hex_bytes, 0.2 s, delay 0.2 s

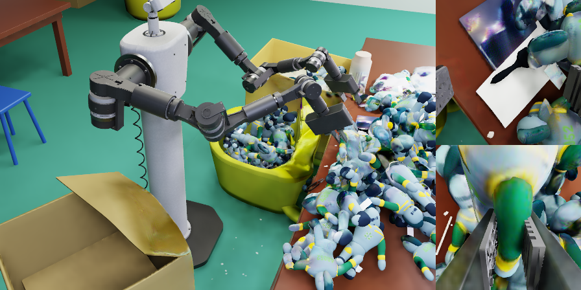R 452 902 1356, 59 81 1, 75 -55 -36, 15. L 603 972 1785, 59 81 4, 50 -33 -80, 80. Camera 1767, 0 56 83, 100 0 0

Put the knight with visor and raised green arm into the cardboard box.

83F8057AE800800800FFF800800800800800800000
